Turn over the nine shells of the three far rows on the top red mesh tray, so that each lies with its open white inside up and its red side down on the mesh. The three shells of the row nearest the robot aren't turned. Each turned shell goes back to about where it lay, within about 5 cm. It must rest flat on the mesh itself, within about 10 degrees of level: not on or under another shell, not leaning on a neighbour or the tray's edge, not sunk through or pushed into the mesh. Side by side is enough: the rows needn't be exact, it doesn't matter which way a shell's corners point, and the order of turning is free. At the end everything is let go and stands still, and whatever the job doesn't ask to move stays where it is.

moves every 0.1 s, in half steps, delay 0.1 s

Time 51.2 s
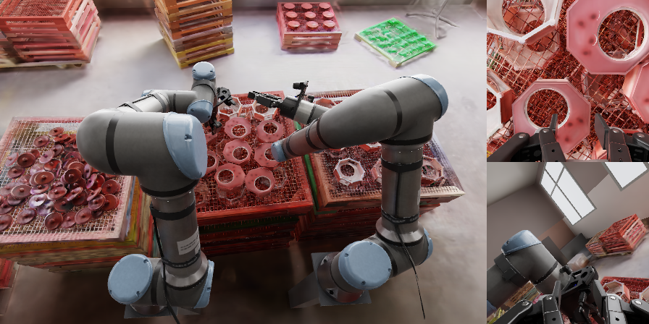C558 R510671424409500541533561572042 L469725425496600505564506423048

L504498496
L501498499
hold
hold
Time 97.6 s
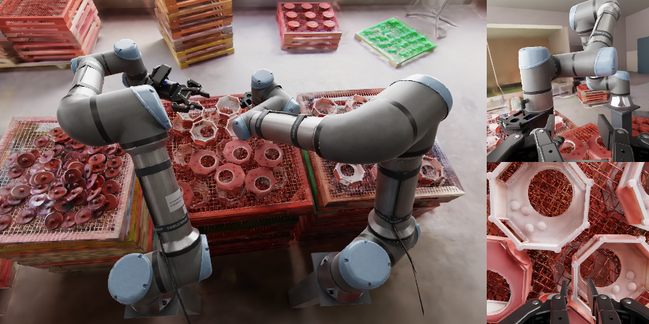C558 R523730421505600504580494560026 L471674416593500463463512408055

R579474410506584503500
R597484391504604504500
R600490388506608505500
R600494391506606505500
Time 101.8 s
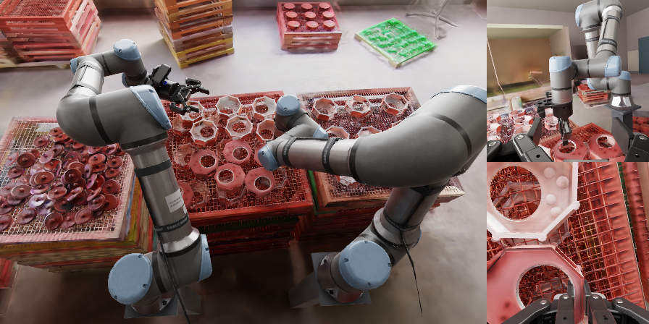C558 R544735399506600504599495488013 L471674416593500464464512408086

R499452499500500500486
R499426499500500500486
R497386497
R496356499
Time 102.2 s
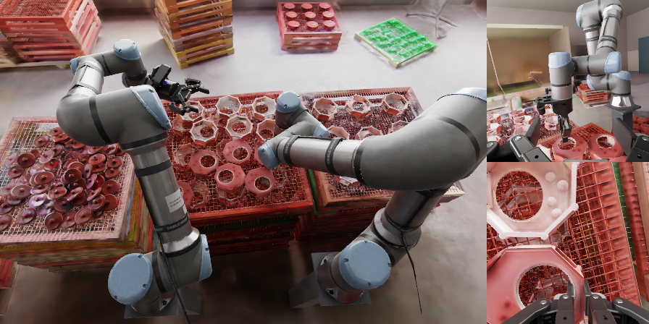C558 R544731399506600504599495488013 L471674416593500464464512408087

R489316500505502510490
R483288503508504518490
R469270510517508538490 L501496499
R455260516523514554490 L501492499497500500500
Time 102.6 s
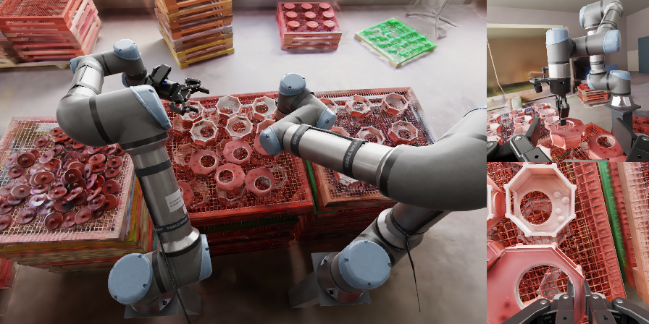C558 R542711399503600505599498487013 L471674416593500463464513408087

R433276525530520580490 L504480496492502503500
R413294534534524598490 L505468494487502505500
R391330543536526616490 L507452490482504508500
R377364549537526628490 L509442487476504511500
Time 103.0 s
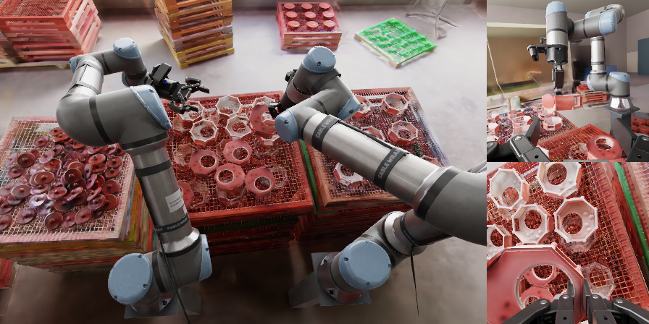C558 R534684402474595518594529480013 L472672416593500463463510408087

R369406553533524632490 L516434482473506511500
R397438540525516605490 L514446485478504509500
R398466539522514603490 L518444484478504509500
R419482525516508583490 L514460488483504506500
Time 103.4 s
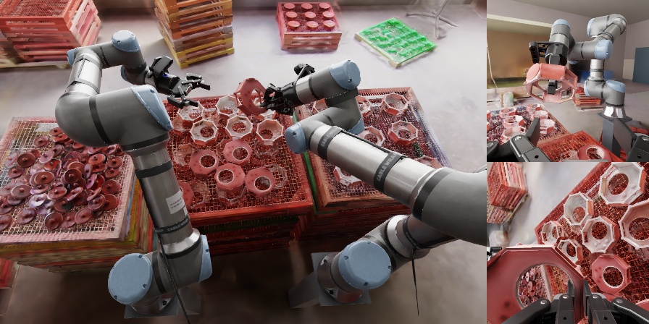C558 R521672408439572533569569479013 L473666414592500461461500408087

R412496530514506587490 L519458485485504508500
R431504521511504568490 L517470488489502506500
R417512527511502579490 L522466485487502505500
R417514527511500576490 L525470485487502505500
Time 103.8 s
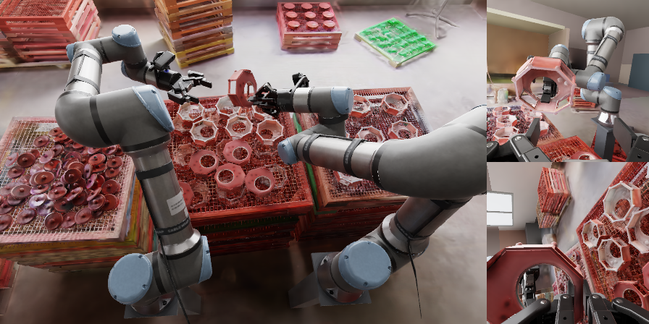C558 R509669413419543540539590482013 L475661413592500460460493409087

R410514528511500579490 L529472483489502503500
R426512521509498566490 L525480485492502503500
R442510515507498551490 L521488489
R463508507505498532490 L514492491
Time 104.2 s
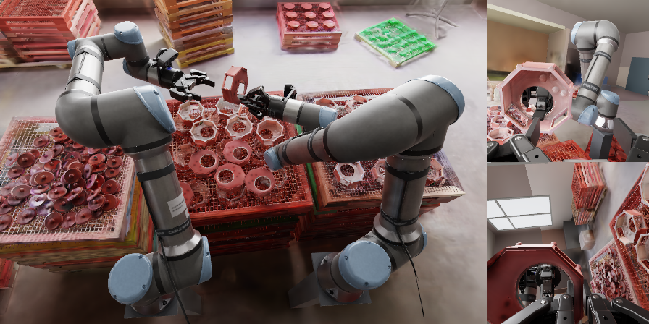C558 R498671417410511542506599486013 L478658411591500459459488410087

R480506503502498518490 L510496495
R490504502502500510490 L506498497
R496502502 L504498498
hold
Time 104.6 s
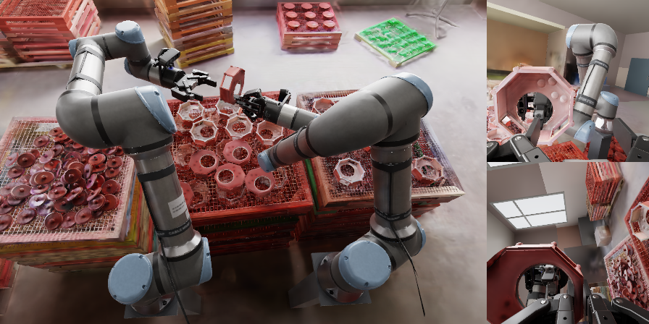C558 R495671418409501541495599488013 L479657410591500459459487410087

hold
hold
hold
hold
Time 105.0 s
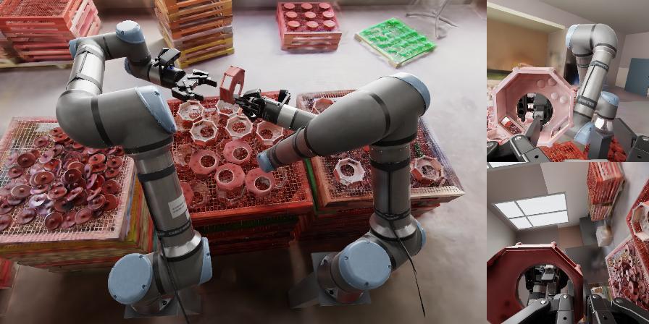C558 R495671418409500542494599488013 L479657410591500459459487410087

hold
hold
L511500497500500500460
L525498493501500499460
L545498487501500499460
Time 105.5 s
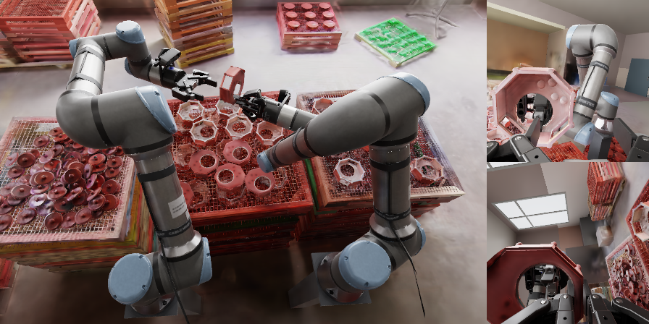C558 R495671418409500542494599488013 L479657410591500459459486410087

L562498481
L560498482503500500460
L553500481503500500460
L536500487503500500460
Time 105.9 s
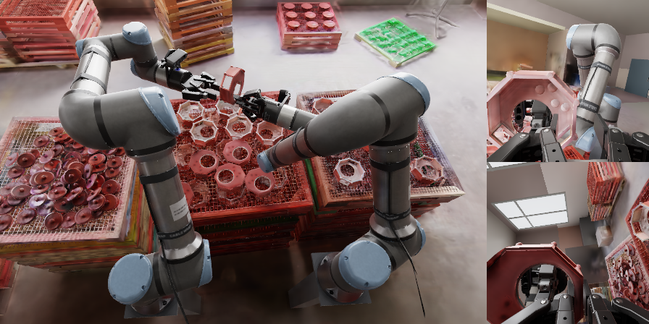C558 R495672418409500542495599488013 L486656408591499459459487410047

L521500492501500499460
L511500497500500500466
L506502500500500500480
L503502500500500500492
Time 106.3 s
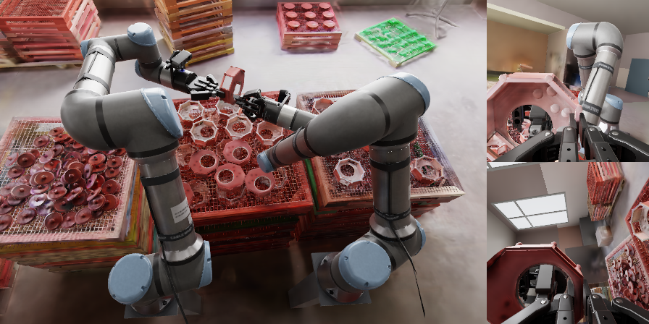C558 R495672418409500542495599488013 L489656407591499459459487410007

L501500501500500500493
L500502500500500500495
L500500500500500500495
R501500499500500500520 L500500500500500500495
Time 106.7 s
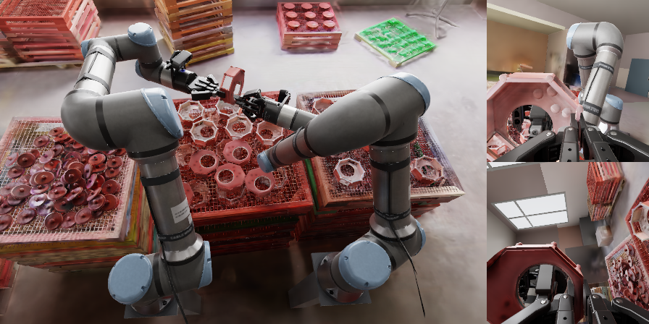C558 R495672418409500541495599488013 L490656407591499459459487410005

R501500499500500500520
R510500495500500500520
R517500491500500500520
R536500485500500500516
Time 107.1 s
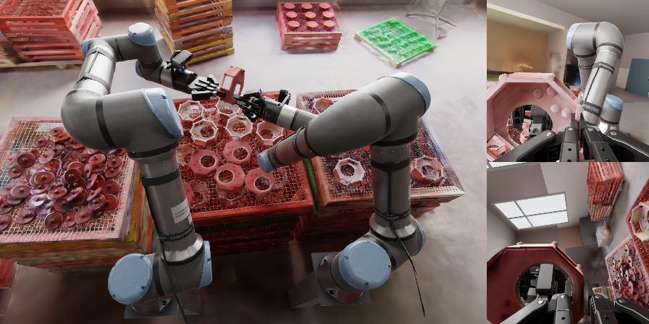C558 R495671418409500542495599488025 L490656407591499459459487410005

R553502478
R583502490500504500500 L506498497499500507495
R609502503500510500500 L511496494498498514495
R651502537500522500500 L529494486491496533495
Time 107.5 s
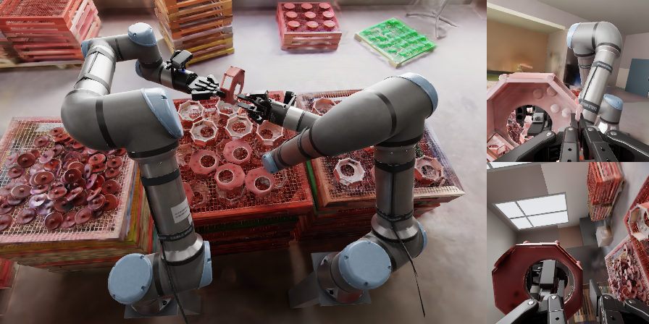C558 R501671416409500542494599488033 L490656407591500459459487410005

R686502564500532500500 L546490480488494551495
R731502587500544500500 L571504471480488574495
R688502571500536500500 L566506474482486566495
R715502578499542499500 L581518469479482579495
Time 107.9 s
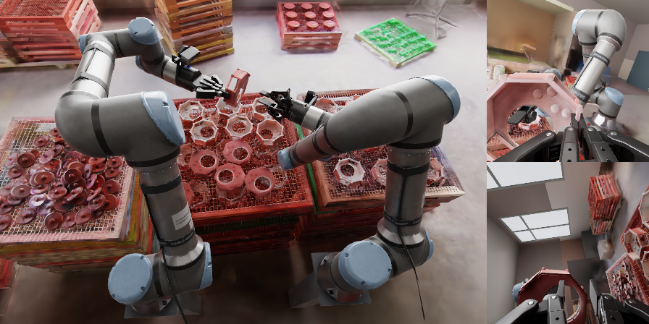C558 R522671423415500552493599489033 L495656404590516460465475410005

R657502554499530499500 L566516477484482564495
R693502554499538499500 L581540472483476574495
R647502539500528500500 L574542476485474566495
R690502543500536500500 L591566470483468580495
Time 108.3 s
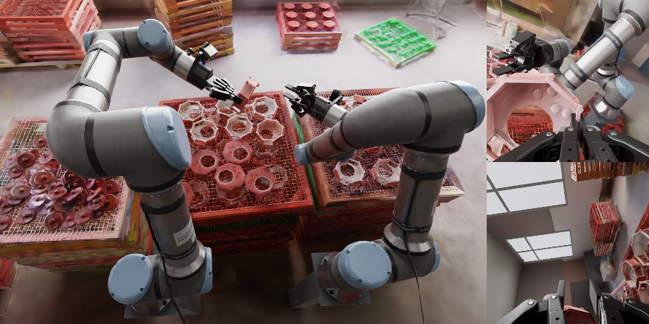C558 R542671430423500563492599490033 L502658401586536463479460411005

R645504532500528500500 L581560475487468570495
R666504527500532500500 L599592470487458581495
R622504519499524501500 L587584477491462568495
R645504518499528501500 L605614472490450581495
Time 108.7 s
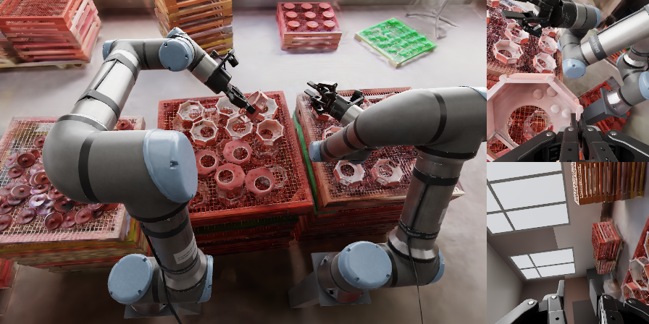C558 R564671434433500574490599492033 L514668397572562471507451413005

R609506512497520500500 L588596479494458565495
R602506508499518499500 L607632477497442579495
R591506505499516499500 L624664473503430590495
R565506503499512499500 L628694474509422593495
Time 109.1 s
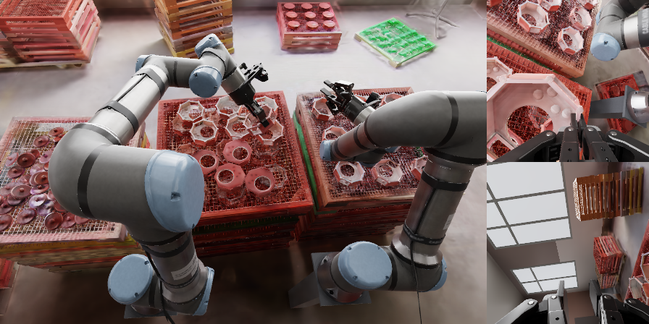C558 R577671436440500580489599492033 L524679395557579478534454418005

R545504504500508500500 L628714477514418593495
R526504502 L608700484518426577495
R514504502 L589680487518438563495
R507504501 L561636491516456542495
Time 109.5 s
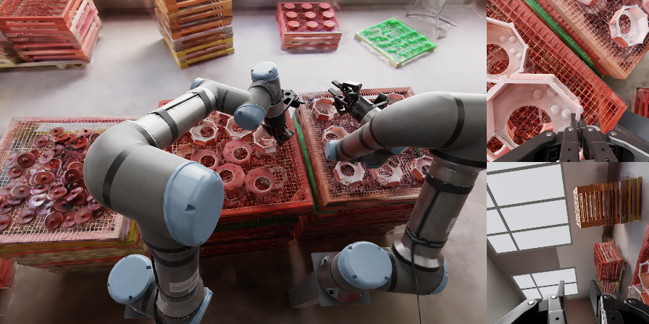C558 R585671436443500582489599493033 L540705391522597495575480436005

R503506503 L539600493511472527495
R501504501 L524562498508484515495
R499504501 L514536500503492508495
L506520500
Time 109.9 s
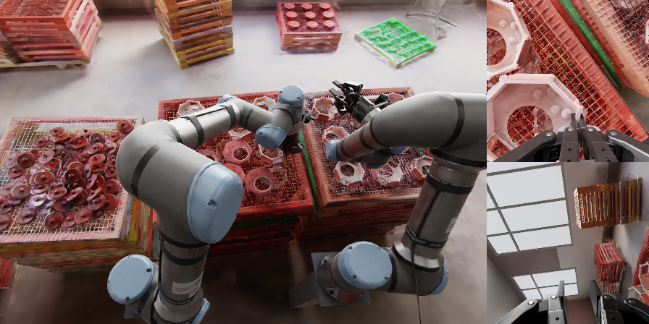C558 R585671436444500583489599493033 L546719390509600503585494447005

L503512500
L503504503
hold
hold
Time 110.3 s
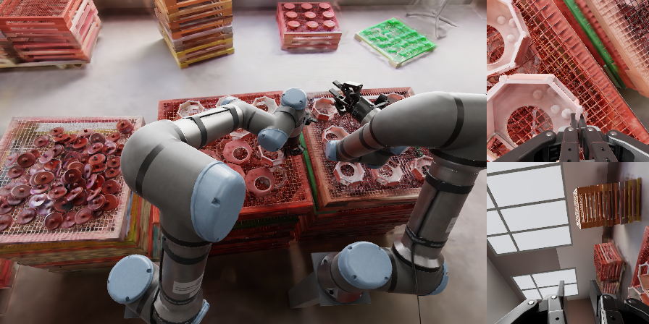C558 R585672436444500583489599493033 L547721390507600503586496448005

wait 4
L500506500
L500510500
L500524503
L502538504
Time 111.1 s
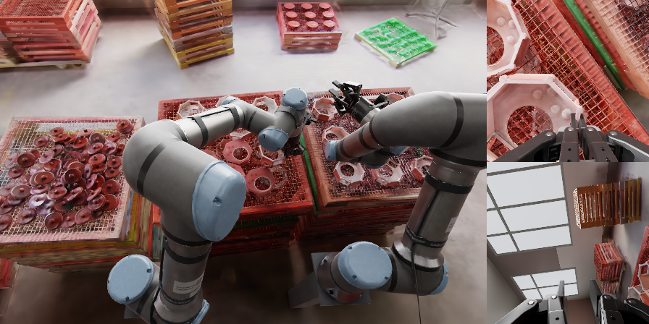C558 R585672437444500583489599493033 L547721391507600503586496448005

L502550504
L503556503
L501556501
L501554501
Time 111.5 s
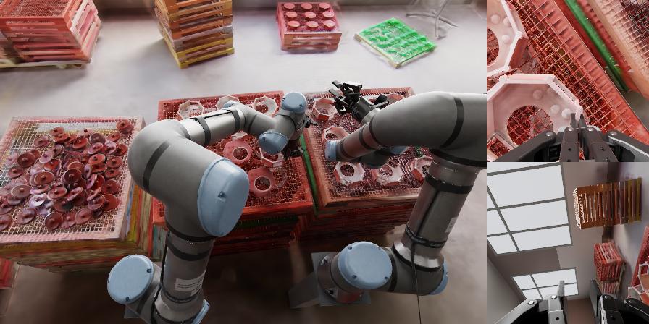C558 R585671436444500583489599493033 L547726391507600503586496448005

L501546501
L500540500
L501530499
L501524499
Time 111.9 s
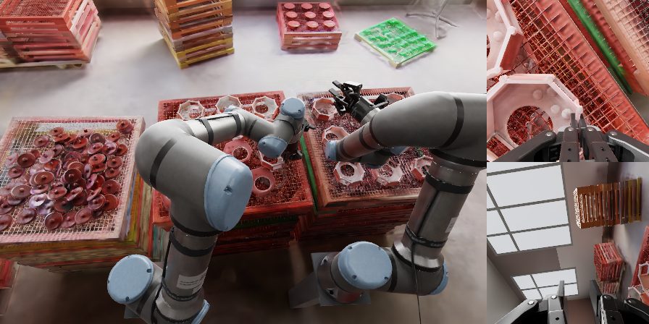C558 R585671436444500583489599493033 L548732392507600503586496448005

L501516499
L501510499
L499506499
hold
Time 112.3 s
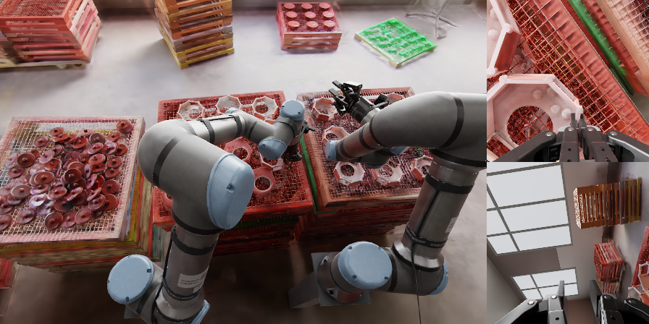C558 R585671436444500583489599493033 L548734392507600503586496448005

hold
hold
hold
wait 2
L501498501501500499522
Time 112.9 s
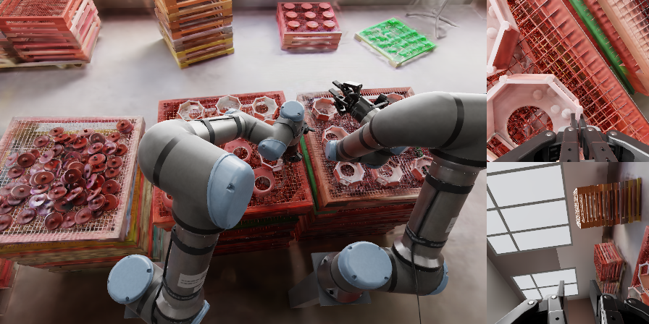C558 R585671436444500583489599493033 L548734391507600503586496448005

L501498501501500499522
L500490500500500500522
L500484500500500500522
L499466499500500500509
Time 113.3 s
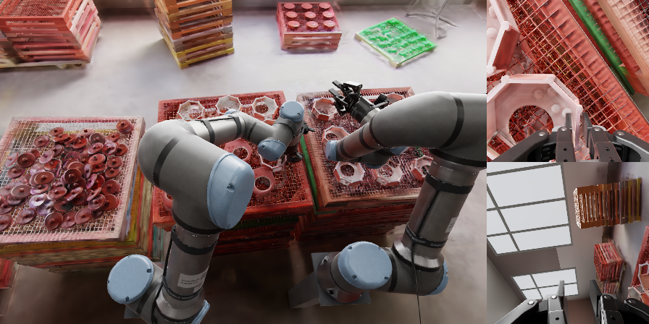C558 R585671436444500583489599493033 L548734391507600503586495448022

L497450497
L490440499501502501500
L482436499501504501500
L452450502503516503500
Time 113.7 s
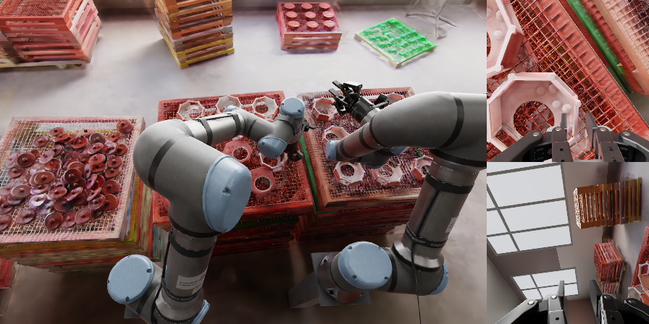C558 R585671436444500583489599493033 L547730391507600503585496448027

L425464504502526504500
L383482505503540506500
L352496506503552508500
L330502509502560510500
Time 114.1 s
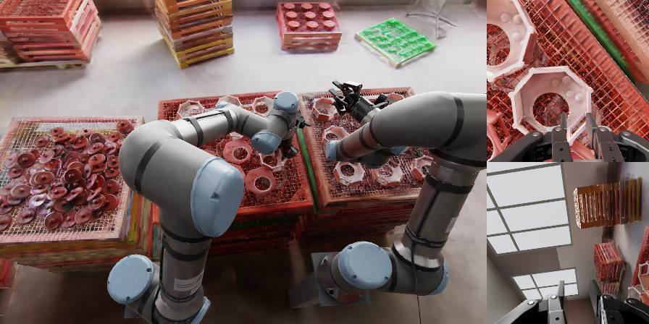C558 R585671436444500583489599493033 L539725392506600504580497440027

L318506510503564508500
L329506510502560510500
L342506508503556508500
L380506505502542507500
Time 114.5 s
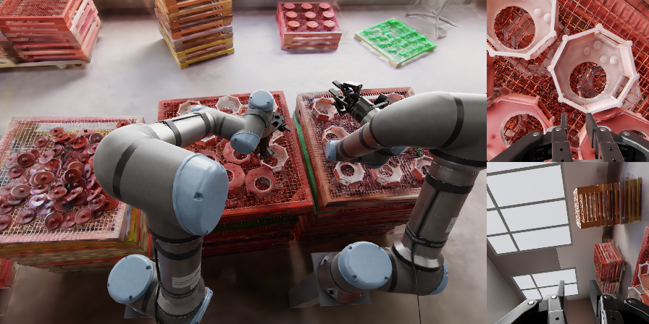C558 R585671436444500583489599493033 L518725393503600503563501422027

L414504504502530504500
L446502502500518503500
L470500502501510501500
L486498500
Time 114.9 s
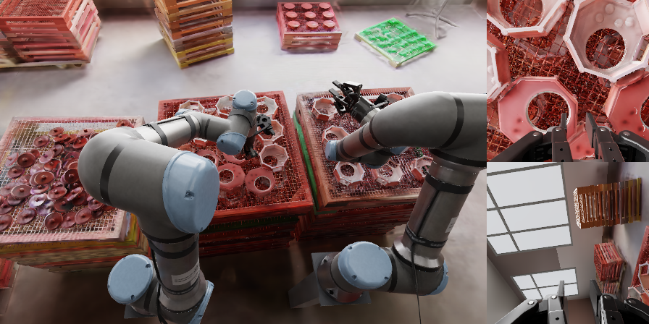C558 R585671436444500583489599493033 L506726394502600504551502414027

L493498502
hold
hold
hold
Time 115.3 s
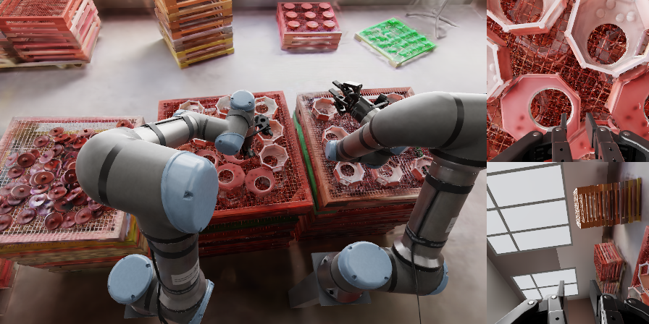C558 R585671436444500583489599493033 L505726394502600504549503413027

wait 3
L501508499
L501516499499502501500
L501536501
L501554501
L501562501
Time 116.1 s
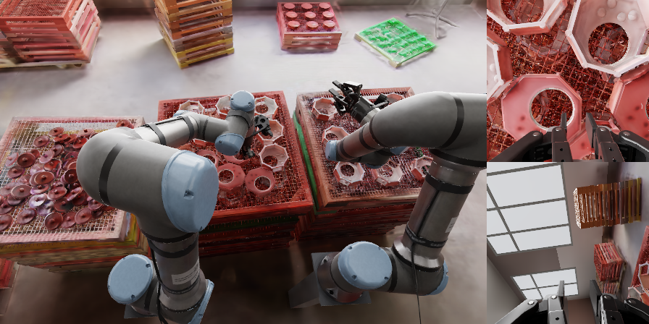C558 R585671436444500583489599493033 L505727394501600504549503413027

L501562501
L501552499
L501542499
L501528499
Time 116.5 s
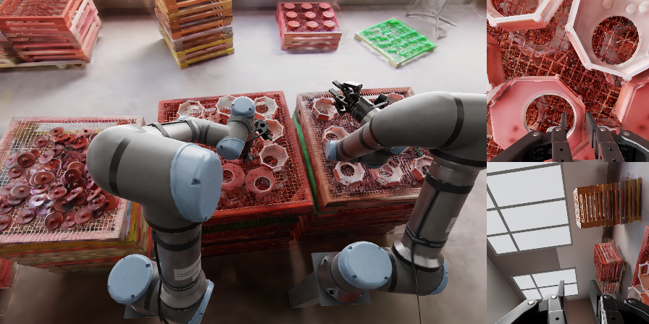C558 R585671436444500583489599493033 L505734394501600504548503413027

L501518499
L501512499
L501508499
L501506499
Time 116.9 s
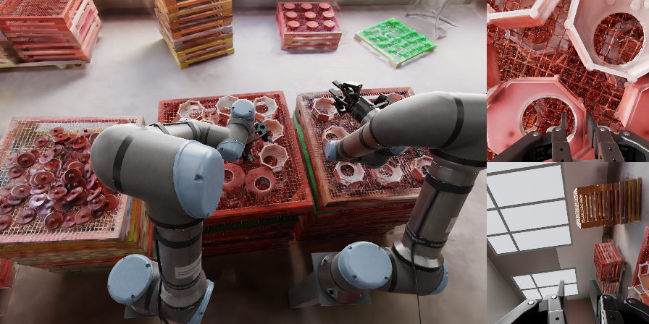C558 R585671436444500583489599493033 L505736394501600504548503413027

L501504499
hold
hold
hold
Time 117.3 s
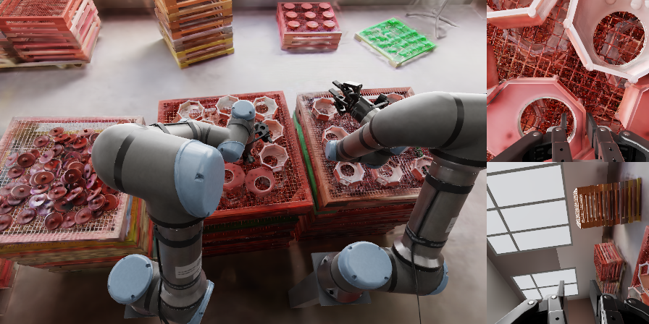C558 R585671436444500583489599493033 L505737394501600504548503412027

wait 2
R500500500500500500540 L500500500499500499473
R500500500500500500540 L500500500499500499473
R500500500500500500540 L500500500499500499473
R500500500500500500540
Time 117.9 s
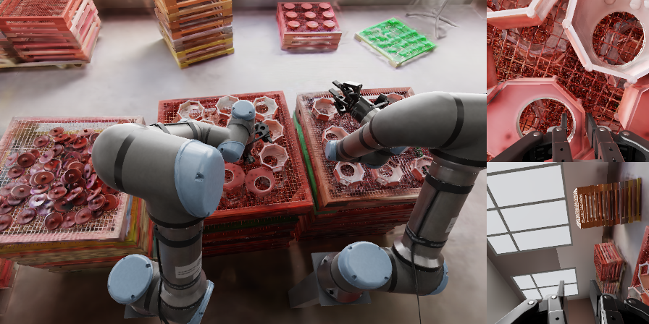C558 R585671436444500583489599493039 L505737394501600503548502412020

R500500500500500500540 L499492501500500500486
R500500500500500500529 L497484500500500500486
R494500497500500500515 L497462500500500500486
R489498498500498500514 L499440499
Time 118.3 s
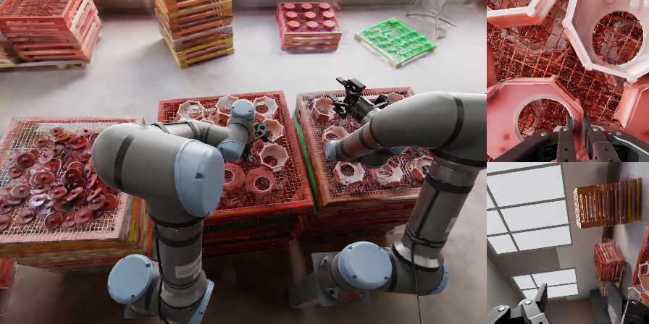C558 R585671436444500583489599493077 L505737394501600503548502412014

R466496490500494500506 L499410499
R446492482500488500500 L499384499
R410488470500480500500 L497348500497506492490
R383484462500474500500 L494320503494510483490
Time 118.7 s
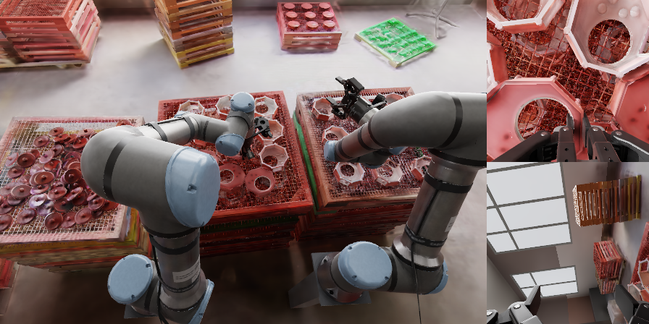C558 R582671436442500581489599492087 L505727394502600502548501412014

R348480451500468500500 L488292507489520465490
R323478444500464500500 L481274512483528448490
R305476436500460500500 L469272518478540424490
R294474433500456500500 L461274524474548405490
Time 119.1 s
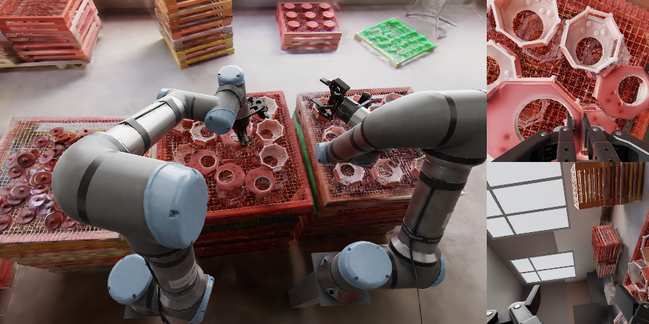C558 R565669431432500574490599491087 L504704395514599497541491409014

R288474431500456500500 L452300531478554386490
R284472429500454500500 L445324539480556372490
R288474434500456500500 L442366544488552360490
R293474440500458500500 L439404550494546354490
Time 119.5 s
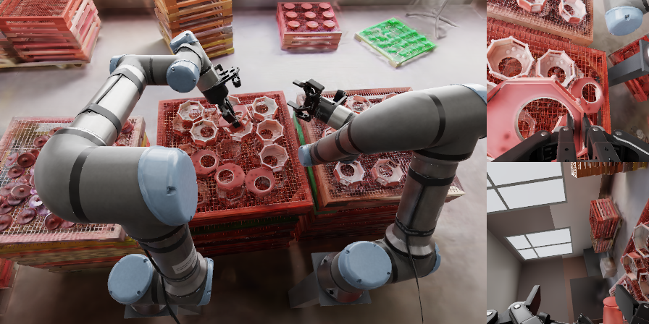C558 R540667423420500560492599489087 L498681397552583477510468406014

R310476451500464500500 L442442553498536353490
R326480463500470500500 L444470554501530353490
R358484476501476501500 L451488553503522365490
R384488487501484501500 L456500550503514374490
